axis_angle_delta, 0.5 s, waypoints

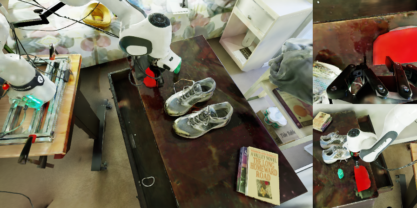R 593 5 38, -1 0 -100, -17 98 1, 49. Camera 568 -474 731, 2 46 -89, 100 -4 -1

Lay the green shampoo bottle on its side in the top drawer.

position: 0.0 -0.1 1.3; rotation: -0.81 -0.54 0.22 0.4; gripper: 4.9
